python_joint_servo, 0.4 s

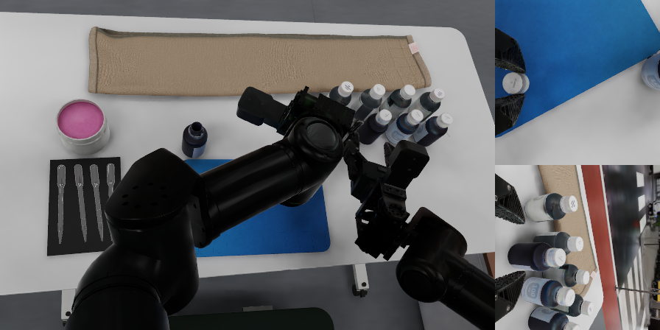R joints -11 -31 48 -94 -49 -3 -60, 508 -225 83, 84 -30 -45, -34 -94 0, 60. L joints -55 5 -81 -67 147 -33 77, 448 -37 43, 0 0 -100, 87 -49 1, 27. Camera 147 209 855, 36 -20 -91, -8 -98 18
right.servo_j([-0.198, -0.535, 0.846, -1.636, -0.864, -0.060, -1.043])
right.gripper.move(0.060)
left.servo_j([-0.957, 0.083, -1.409, -1.171, 2.573, -0.568, 1.337])
left.gripper.move(0.027)

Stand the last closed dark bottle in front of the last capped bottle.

right.servo_j([-0.232, -0.513, 0.974, -1.638, -0.774, -0.023, -0.873])
left.servo_j([-0.959, 0.443, -1.342, -1.773, 2.533, -0.779, 1.370])
left.gripper.move(0.016)
